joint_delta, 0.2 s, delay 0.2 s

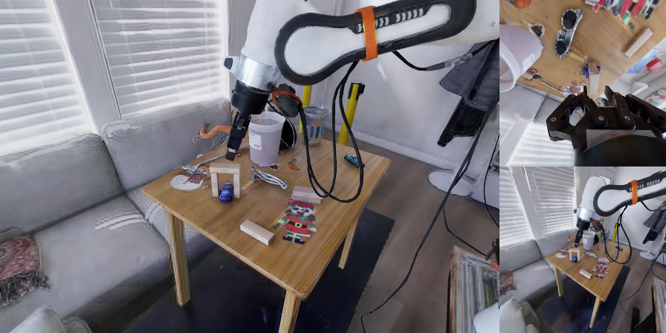R joints -21 15 36 -96 -4 124 -13, 681 151 131, 25 16 -95, -47 88 2, 46. Camera 339 587 433, 47 -71 -53, -83 -56 1

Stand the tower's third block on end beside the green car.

R443259485209739655329500
